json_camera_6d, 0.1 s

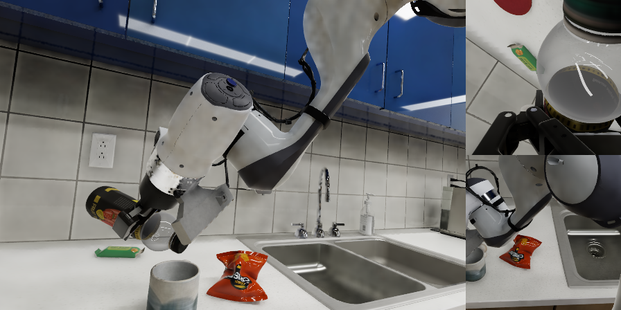R -191 141 473, -54 64 54, -45 32 -83, 68. Camera 291, 9 -99 6
{"arm": {"position": [-0.191, 0.141, 0.473], "rotation": [0.710, 0.695, -0.113, -0.447, 0.321, -0.835], "gripper": 0.068}}

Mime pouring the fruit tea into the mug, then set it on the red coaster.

{"arm": {"position": [-0.193, 0.137, 0.477], "rotation": [0.707, 0.698, -0.113, -0.454, 0.325, -0.830], "gripper": 0.028}}
